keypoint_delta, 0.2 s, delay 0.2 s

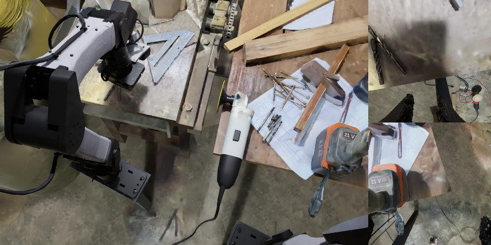R 480 499 139, 19 90 40, 89 2 -46, 94. L -155 722 400, 0 100 0, 90 0 -44, 24. Camera 801, 0 93 37, 100 0 0

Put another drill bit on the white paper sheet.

R500500500 L456525506501500497494500505
